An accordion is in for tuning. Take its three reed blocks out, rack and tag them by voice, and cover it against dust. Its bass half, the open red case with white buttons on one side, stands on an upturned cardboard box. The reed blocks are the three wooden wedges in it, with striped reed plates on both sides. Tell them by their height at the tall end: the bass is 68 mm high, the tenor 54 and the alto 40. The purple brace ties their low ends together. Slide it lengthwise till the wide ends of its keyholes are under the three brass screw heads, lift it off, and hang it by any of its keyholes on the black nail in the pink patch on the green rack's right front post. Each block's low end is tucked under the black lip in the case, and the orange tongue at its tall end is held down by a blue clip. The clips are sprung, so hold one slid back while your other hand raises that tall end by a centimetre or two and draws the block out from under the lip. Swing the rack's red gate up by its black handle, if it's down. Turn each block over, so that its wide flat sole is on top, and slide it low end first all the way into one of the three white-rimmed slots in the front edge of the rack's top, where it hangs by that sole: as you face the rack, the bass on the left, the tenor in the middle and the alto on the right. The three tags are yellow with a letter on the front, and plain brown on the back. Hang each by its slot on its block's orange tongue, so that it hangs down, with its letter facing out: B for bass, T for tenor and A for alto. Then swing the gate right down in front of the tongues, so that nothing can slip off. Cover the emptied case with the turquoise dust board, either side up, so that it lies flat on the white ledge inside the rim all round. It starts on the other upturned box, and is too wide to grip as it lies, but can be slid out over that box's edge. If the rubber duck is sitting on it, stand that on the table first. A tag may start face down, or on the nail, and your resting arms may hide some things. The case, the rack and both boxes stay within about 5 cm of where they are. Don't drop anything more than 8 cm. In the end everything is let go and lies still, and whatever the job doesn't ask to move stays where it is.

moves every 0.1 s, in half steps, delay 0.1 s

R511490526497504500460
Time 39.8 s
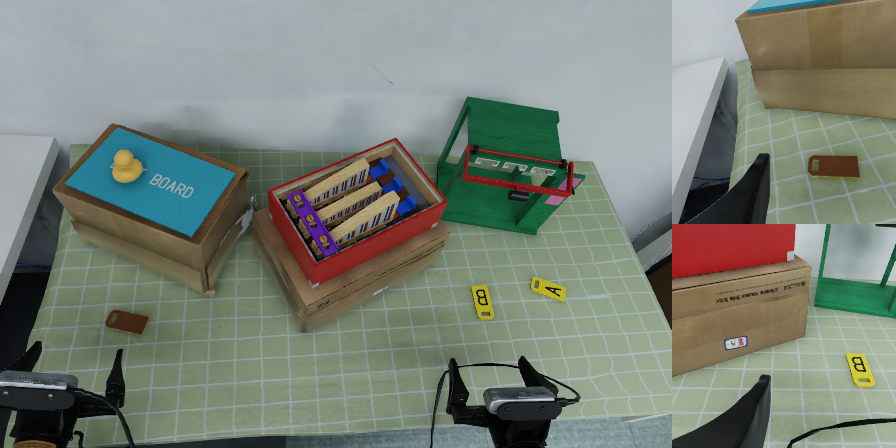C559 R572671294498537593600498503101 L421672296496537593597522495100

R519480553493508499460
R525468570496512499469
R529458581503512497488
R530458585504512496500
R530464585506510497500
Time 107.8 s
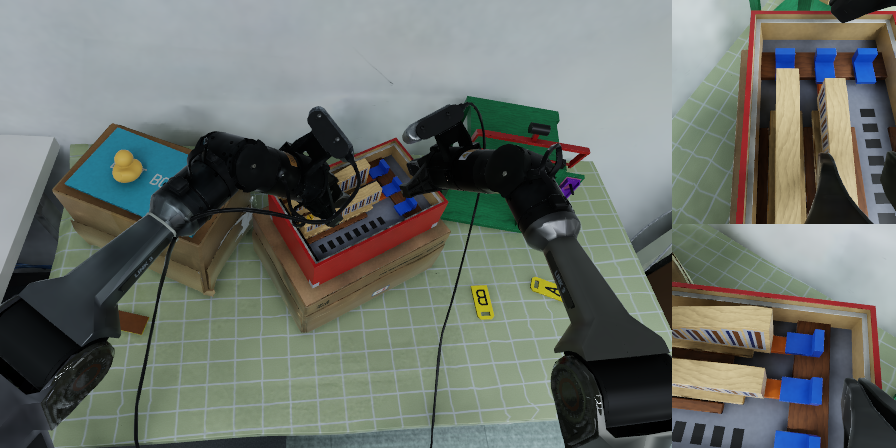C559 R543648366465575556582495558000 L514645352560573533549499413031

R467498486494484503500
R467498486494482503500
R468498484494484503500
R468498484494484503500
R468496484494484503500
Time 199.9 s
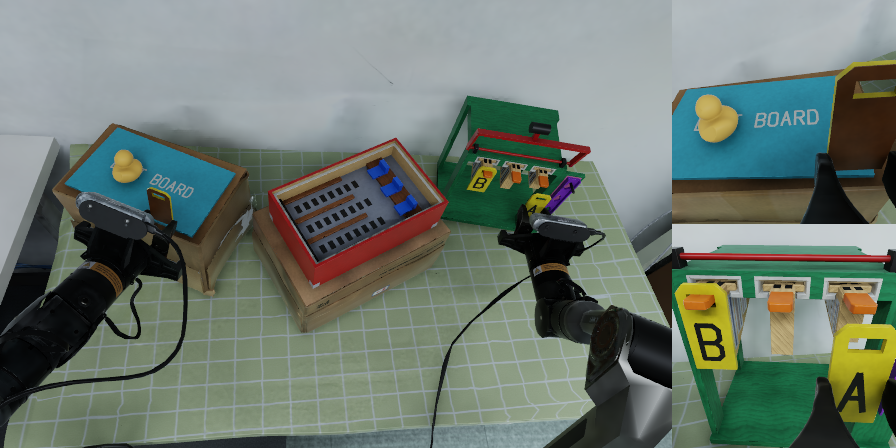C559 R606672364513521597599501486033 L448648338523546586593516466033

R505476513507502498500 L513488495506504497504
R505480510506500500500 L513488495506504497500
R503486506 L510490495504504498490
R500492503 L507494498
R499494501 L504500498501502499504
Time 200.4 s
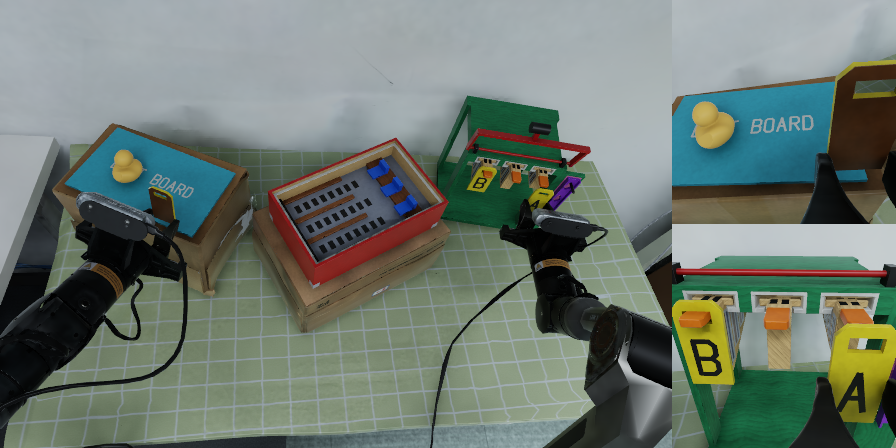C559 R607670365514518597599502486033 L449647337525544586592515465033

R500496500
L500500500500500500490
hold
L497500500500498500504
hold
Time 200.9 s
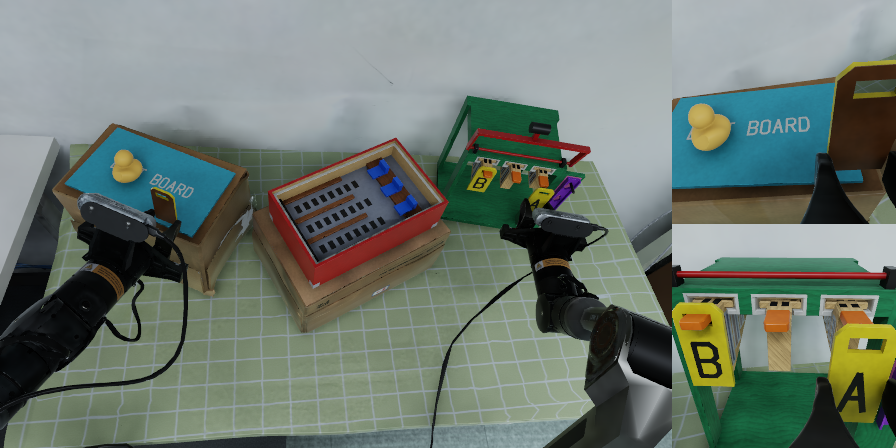C559 R607669365513518597599502486033 L449647337526544586592515464033

L497500500501500501490
hold
L497502500500498500504
R502500504 L499502501
R503498508501502499500 L499502501500498500490
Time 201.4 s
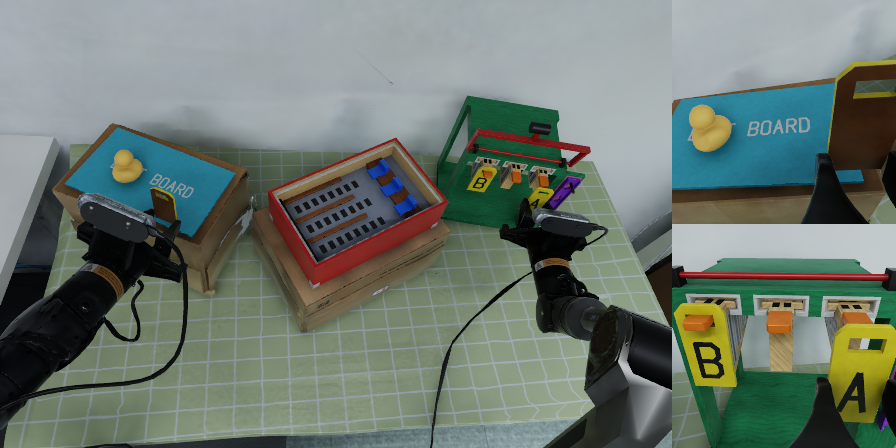C559 R607669366513518597599502486033 L449647337526544586592515464033

R505498513 L499500501
R503502514501500499500 L500502500500500500504
R503506511
R502512504 L500502500500500500490
R499512501
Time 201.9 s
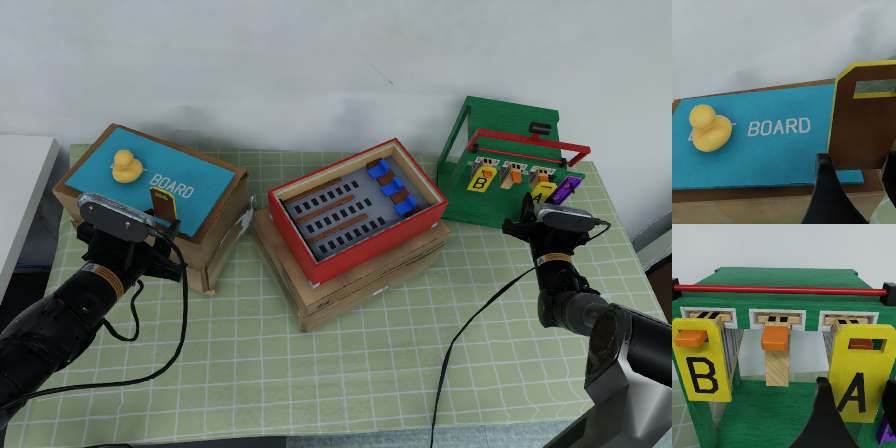C559 R608667368513516598599501486033 L449647337526543586592515464033

R499512501 L500500500500500500504
R499510501
R499510501 L500500500500500500490
R499508501
R500504500 L500500500500500500504
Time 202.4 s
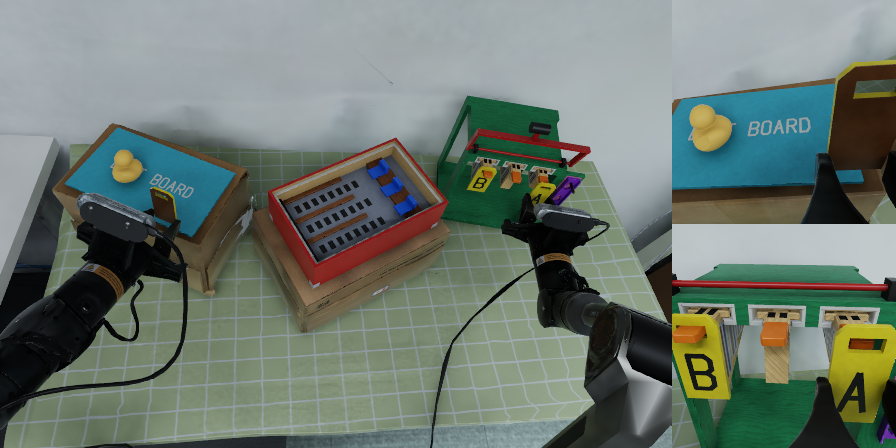C559 R608669368513517598599501486033 L449647337526543586592515464033

hold
L500500500500500500490
hold
R500502503 L500500500500500500504
R502502507
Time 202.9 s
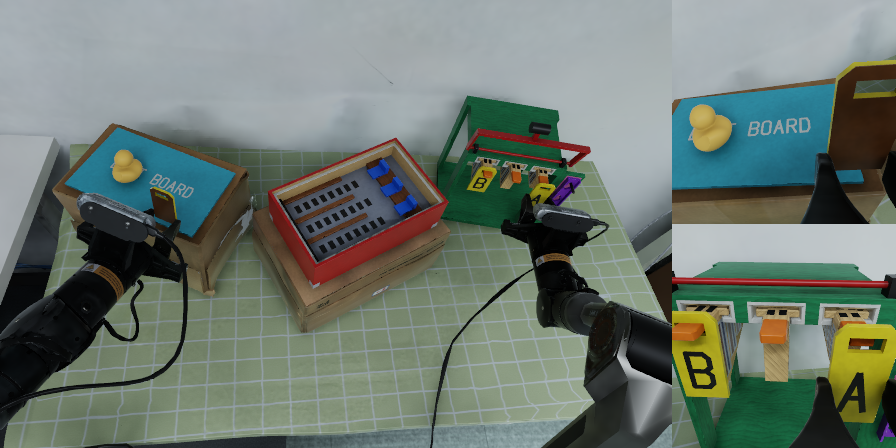C559 R608669368514517598599501486033 L449647337526543586592515464033

R502502510 L500500500500500500490
R502500510503500500500
R502502513 L500500500500500500504
R502500515
R502496515504498498500 L500500500500500500490
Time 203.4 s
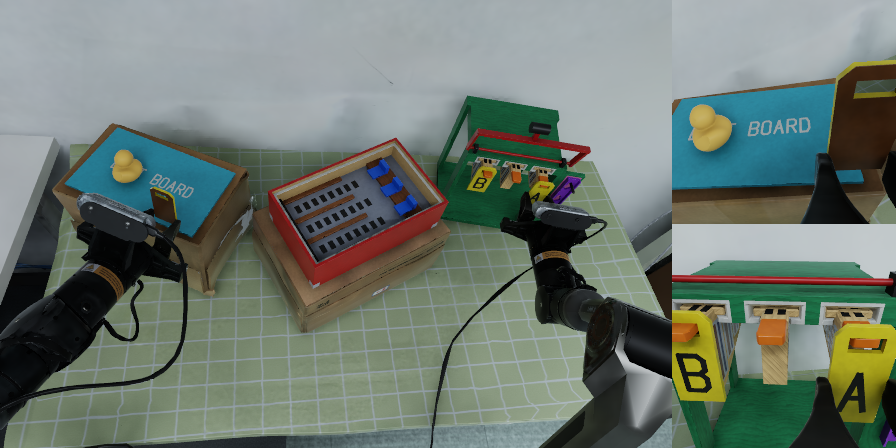C559 R608669370514516598599501486033 L449647337526543586592515464033

R502498515
R502498510 L500500500500500500504
R500498506
R497498503501498499490 L500500500500500500490
R499498501501498499504
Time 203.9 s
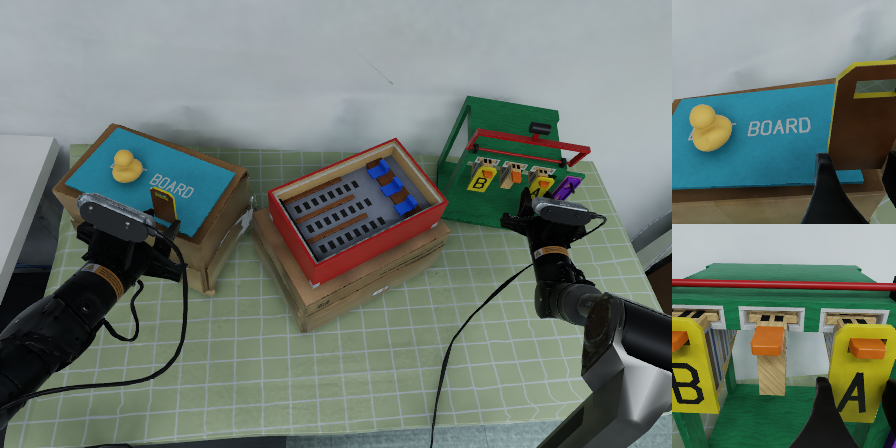C559 R609670372514515598599501486033 L449647337526543586592515464033

L500500500500500500504
R499498501500498500514 L521490498507512507500
R499498501500498500512 L539478496516524512490
R497498500501498501507 L555470494523534516490
L566464490526540519504
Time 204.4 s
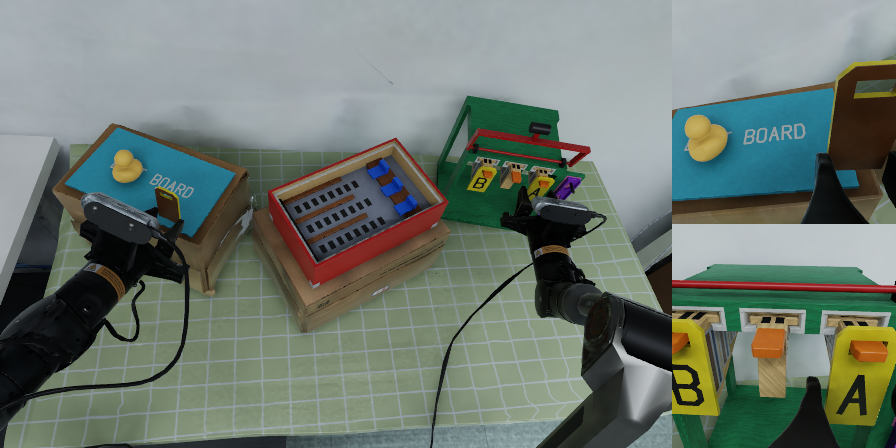C559 R609669372513515598599500487044 L453644337532540586588521458033

R492496471501498499500 L566464488529540519500
R488494440 L565466486529540519490
R491496442 L548474490522530515504
R473478453503492491500 L545478490517526511500
R453462465504482484500 L545480490517526513490
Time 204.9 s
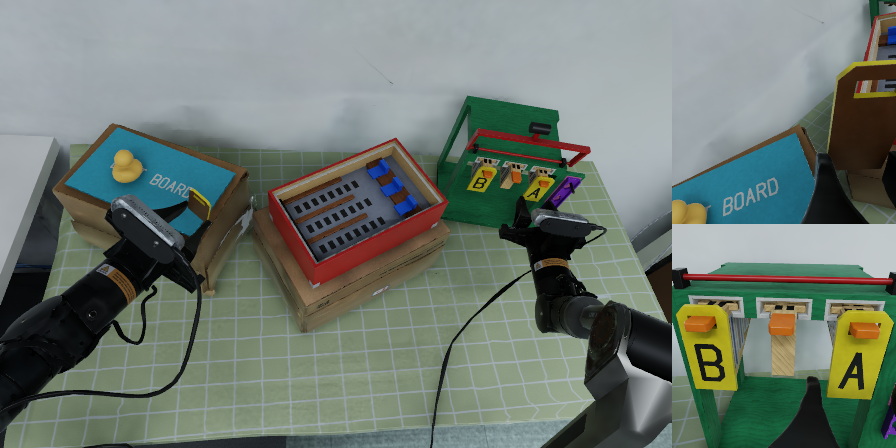C559 R606668365511514598599500489044 L463639335548530582573538444033

R444458467505478483500 L545478490517526511490
R437456468506476481507 L548476490519526512504
R432456467506476479507 L551474490520528513500
R434456469506476479500 L548476490520526513500
R429456467509476478500 L548476487522528512490
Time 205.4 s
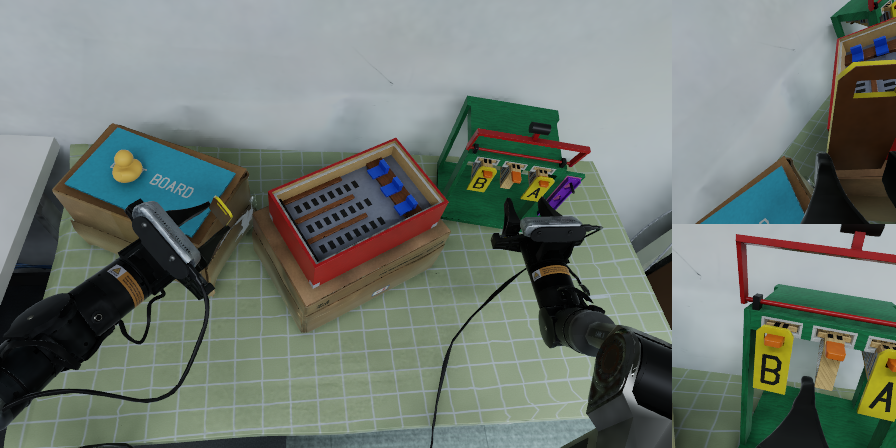C559 R594658360496509600599487505051 L472635332559525576559551437033

R425458466509474478500 L549476485522528512504
R429462467508476480500 L548476487520526511500
R428462466509476478500 L546478486520526511490
R425462463509474478500 L548478484522528512490
R432466464508476480500 L545480484520526511504
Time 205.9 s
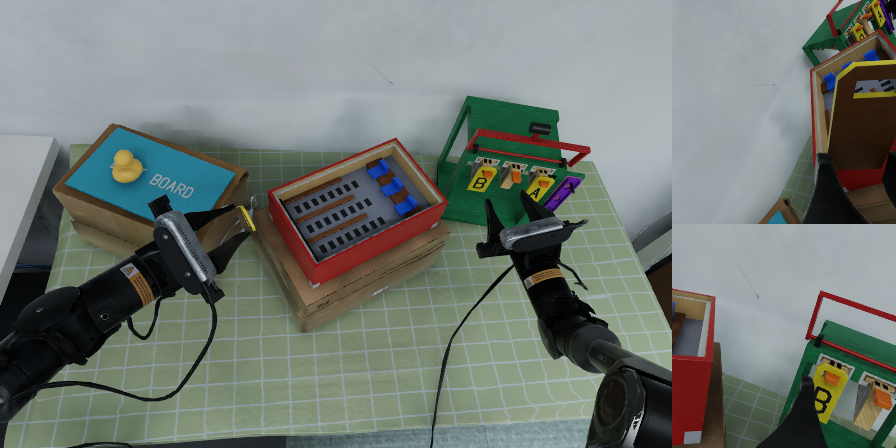C559 R580649354480504598594472520051 L480631329570521568544563435033

R432468462511476480500 L546480483523528510500
R429470459510476477500 L545480481523528510500
R435474461511478480500 L542480481522526509500
R433472460511478480500 L542480481522526509500
R432472456512476478500 L543482480523528510500
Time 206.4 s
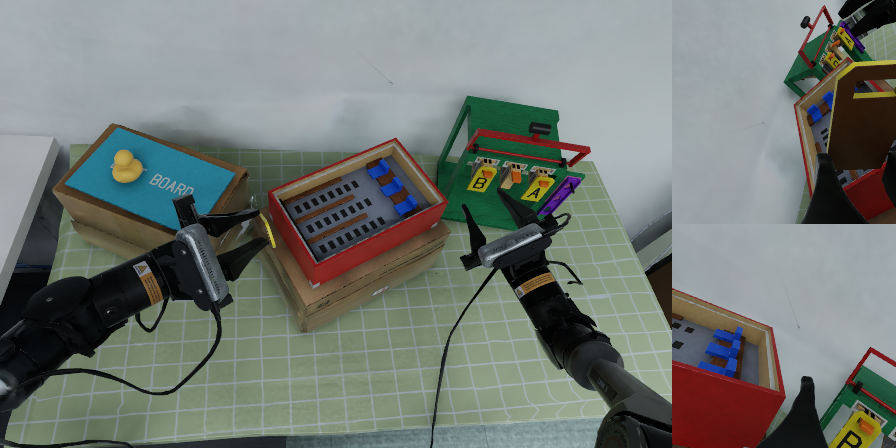C559 R566642347464500593584456533051 L488628325580517557528574439033

R438476459509478481500 L539484482522526509500
R437478456511478480500 L540484480522526509500
R433478452513476480500 L542484479523528510500
R442484457512480481500 L537486480522524509500
R442484454512478481500 L536488479523526508500
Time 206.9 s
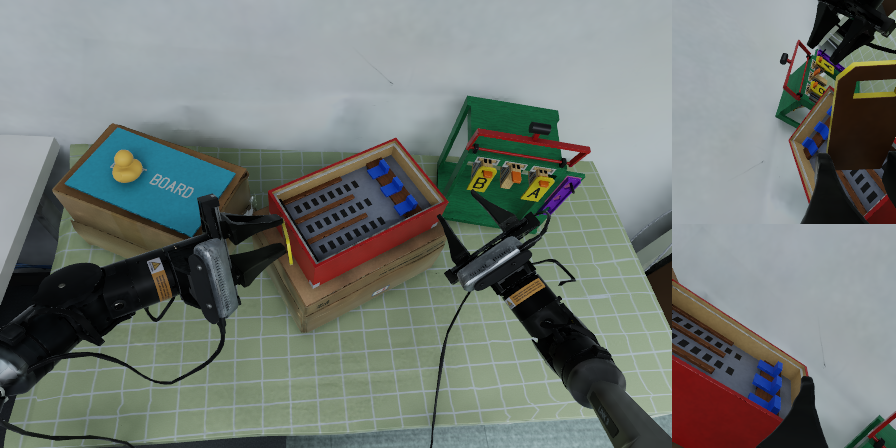C559 R553635339448497585570441541051 L495625321588516544511584446033

R439482449513478480500 L537488477524528509500
R446484453511480483500 L535488480521524506500
R444486448513480480500 L535488477523526508500
R443488447515478478500 L535490477523528508500
R453492454512482481500 L530490482521524506500
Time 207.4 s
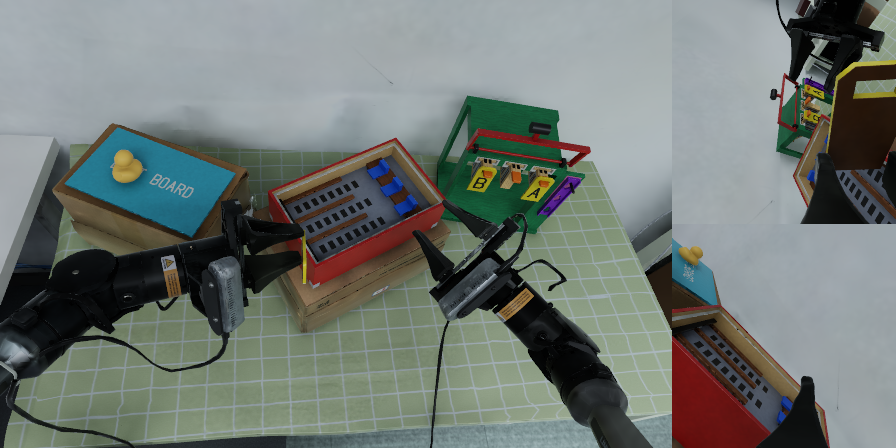C559 R541630330434496575554428543051 L501623316594516530498591458033

R453492451512480481500 L530492479521526506500
R448490444515478481500 L533492476524528506500
R456492454512482484500 L529494480521524506500
R456490448516482482500 L519496488514514502500
R454488444518480481500 L511496497507506501500
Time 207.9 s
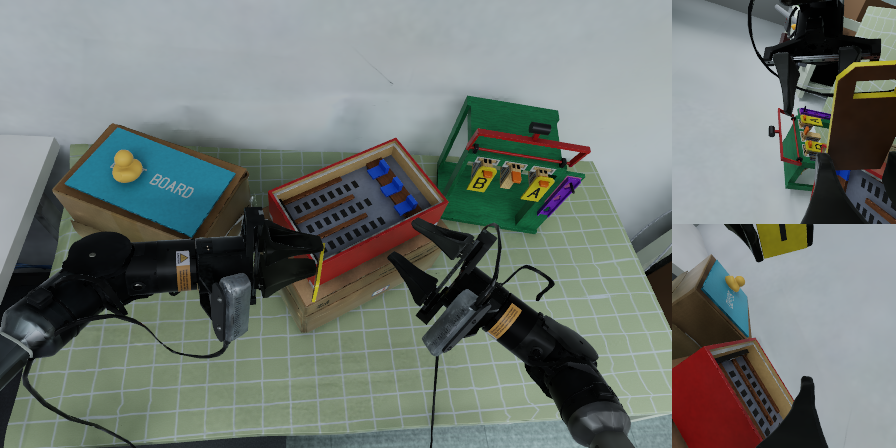C559 R531627319423497564538417542051 L505623312597517517488595472033

R463490455516484482500 L507496501
R464492453516484482500 L507496501
R467490456518484484500 L509496503
R470490456516484485500 L506496503
R480492471512490490500 L503498503
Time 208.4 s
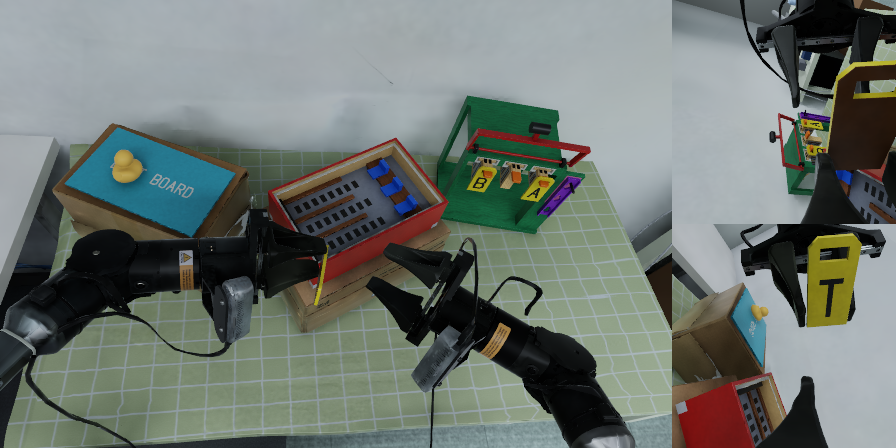C559 R522625308414500551521409536051 L506622312597517516487596473033

R485492475510492493500
R486492476510494493500 L501498501500500500490
R486492479510494493500 L500498500500500500504
R489494482508494494500
R492496488507496495500
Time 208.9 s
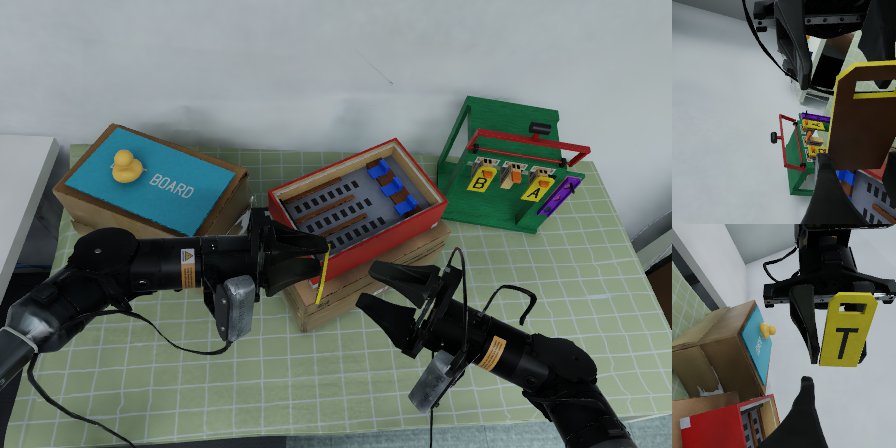C559 R519624303410502545514406531051 L506622312597517516487596474033

R492494488507498495500
R491494486507496495500
R492494488507498495500
R495496493506500497500
R499496499
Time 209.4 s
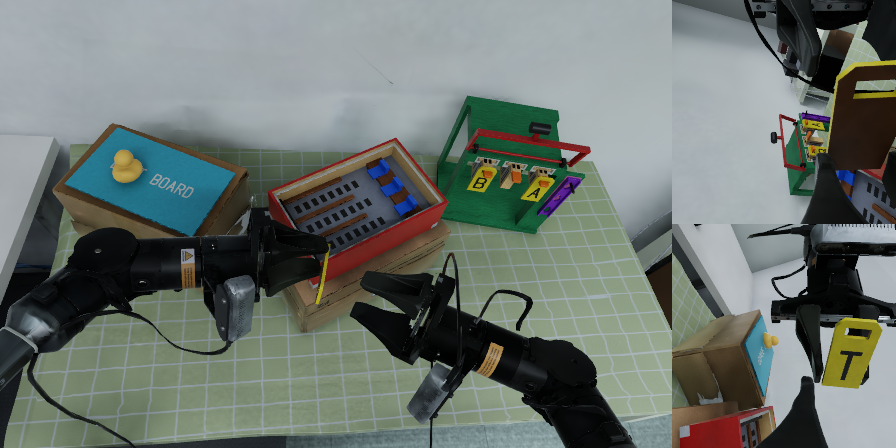C559 R516623299409502540510404528051 L506622312597517516487596474033

R503496503
R503498506
R503498506
R503498506
R502498504
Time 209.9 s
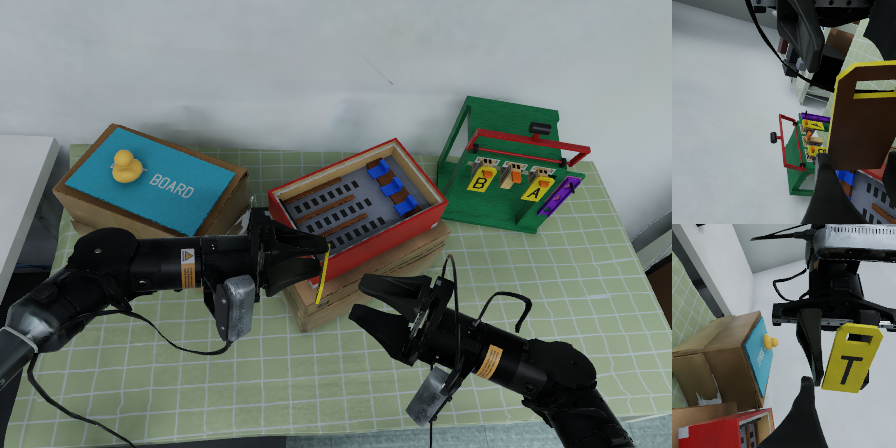C559 R516623299409503541509404527051 L506622312597517516487596473033

R503498503
hold
hold
R485494510496500504500
R471490520492498506500
R471490522490500507500
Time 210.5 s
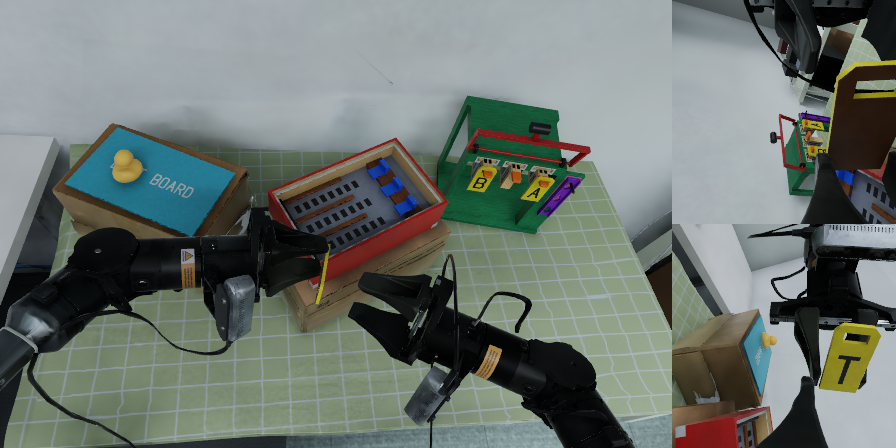C559 R515621300409501541510404526051 L506622312597517516487596473033

R474494525492502506500
R477500522492502503500
R478500521494500503500
R482500516494500503500
R485502513
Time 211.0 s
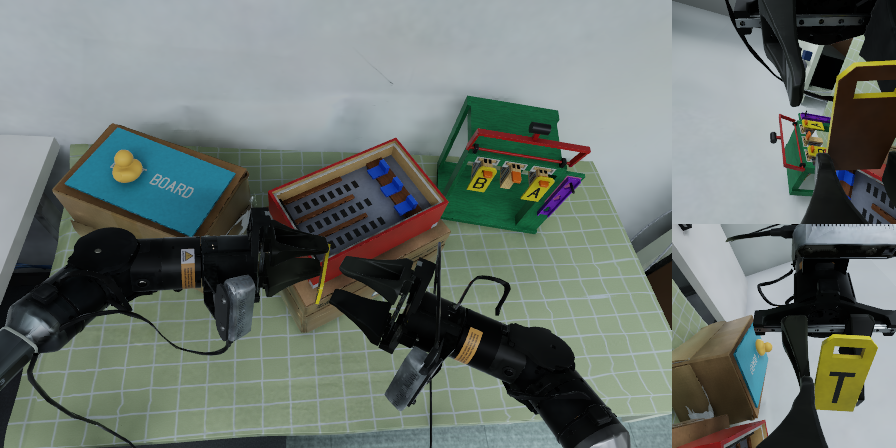C559 R510620303409500541513406531051 L506622312597517516487596473033

R483504512
R483504512
R483504512
R489504509
R493504507
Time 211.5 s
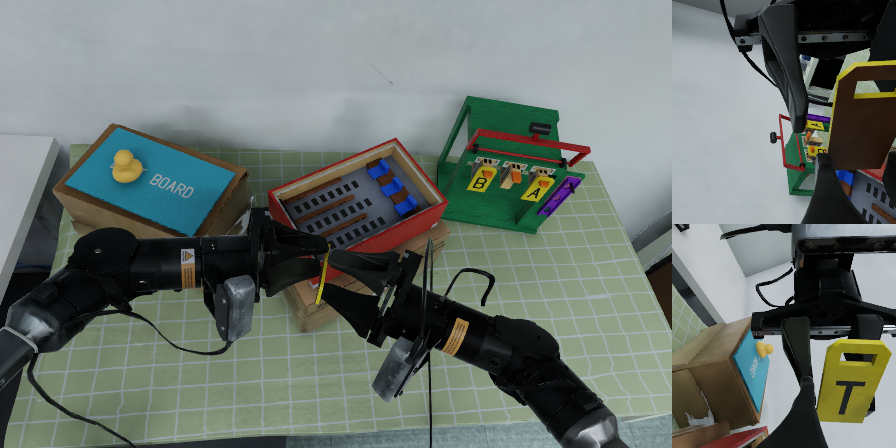C559 R507620305409500541514406532051 L506622312597517516487596473033

R496504504
R499504504
R499504504497500500475
R499504504497500500475
R497504503499500499487
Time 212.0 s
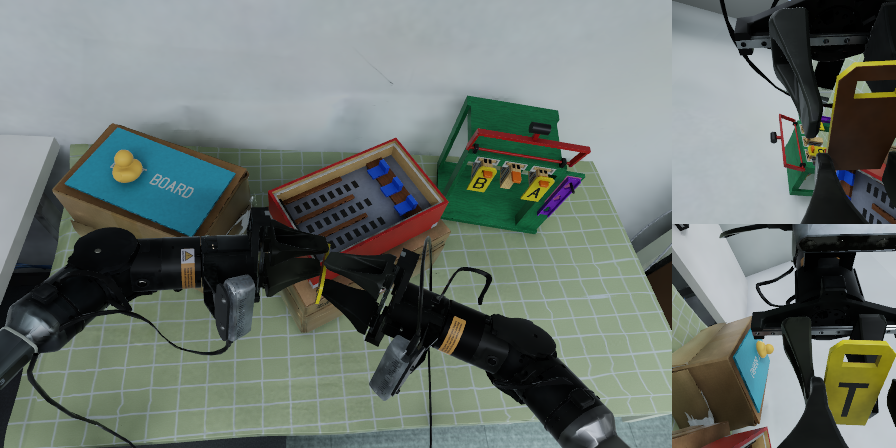C559 R506621305409501541513406532033 L506622312597517516488596473033

R499500501499500501494
R500500503499500501494
R500500503500500500494
R499500501500500500504
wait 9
L501502499500502500516
L501502499500502500516
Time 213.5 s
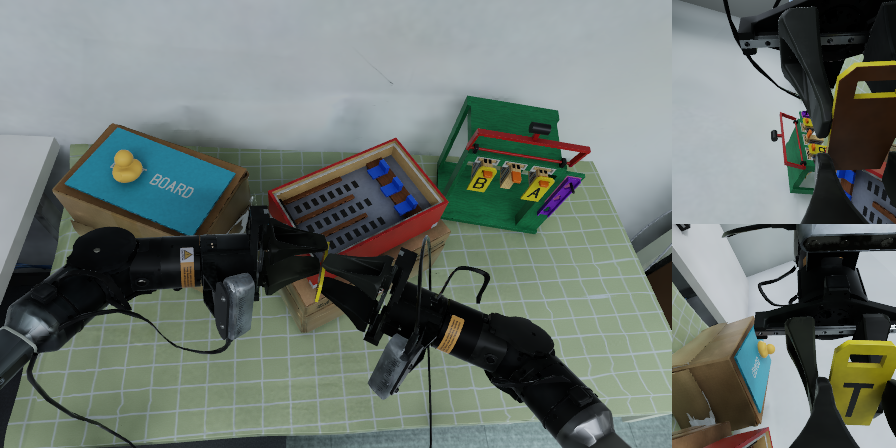C559 R506621306409501541513406532033 L506622312597517516488596473038

L500500500500500500510
L499500507
L499500507
L499500507
L499500507
L499500507
L469496507499496499500
L438492505499494499500
R521502522492510506500 L437494518494484495500
